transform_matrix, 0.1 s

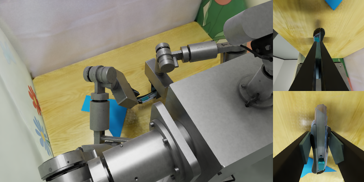R 362 -22 70, 0 1 -100, -100 -7 0, 33. L 358 87 134, 0 -55 -83, 100 -1 1, 0. Camera -123 306 992, 49 -23 -84, -43 -90 0
right matrix: 0.070 -0.998 -0.005 0.362 -0.998 -0.070 0.009 -0.022 -0.009 0.004 -1.000 0.070; gripper: 0.033
left matrix: 0.011 1.000 0.004 0.358 0.832 -0.007 -0.555 0.087 -0.555 0.010 -0.832 0.134; gripper: 0.000

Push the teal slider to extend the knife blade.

right matrix: 0.009 -1.000 -0.004 0.357 -1.000 -0.009 0.001 -0.014 -0.001 0.004 -1.000 0.071; gripper: 0.000
left matrix: 0.010 1.000 -0.006 0.356 0.840 -0.012 -0.542 0.072 -0.542 0.000 -0.841 0.121
